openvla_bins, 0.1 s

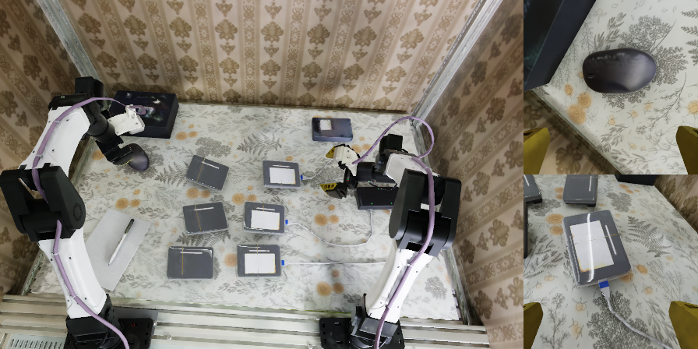R 191 -11 933, -85 -4 52, 26 -90 35, 93. L -421 -91 931, -5 23 97, 56 81 -17, 92. Camera 884, 1 -53 -85

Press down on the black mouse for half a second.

done
